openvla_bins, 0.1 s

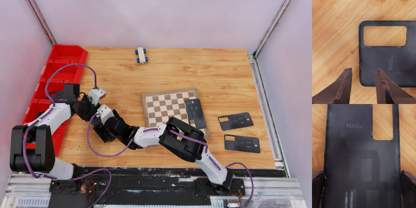R -233 107 1053, -65 -27 70, 67 -65 37, 76. L -301 48 1054, 33 4 94, 73 62 -29, 23. Camera 992, 1 -49 -87

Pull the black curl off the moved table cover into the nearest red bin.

128 128 128 128 128 128 192 128 129 130 127 128 128 65
